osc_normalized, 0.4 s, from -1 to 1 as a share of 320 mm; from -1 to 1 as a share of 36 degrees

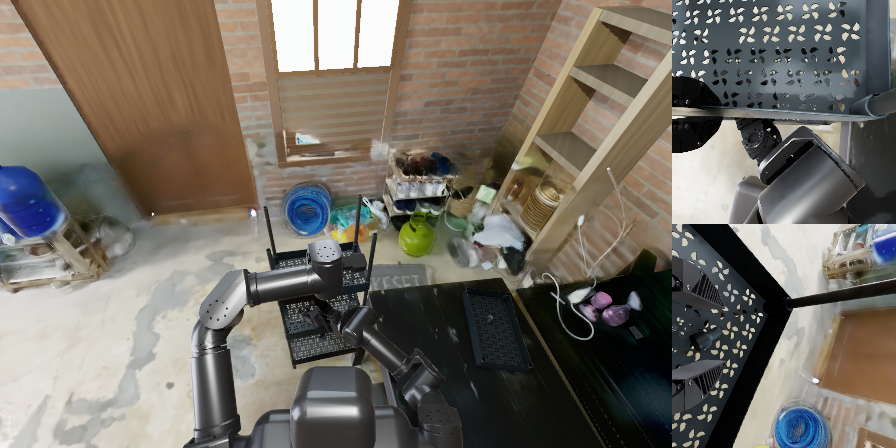R 559 89 761, 61 53 -59, 66 -75 0, 53. L 459 14 1021, 7 1 -100, -98 -17 -7, 4. Camera -91 13 1943, 69 -4 -73, -3 -100 2

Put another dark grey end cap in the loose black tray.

[-0.005, 0.000, -0.022, -0.072, 0.086, -0.004, -0.15, 0.000, 0.000, 0.000, 0.000, 0.000, 0.000, 1.00]
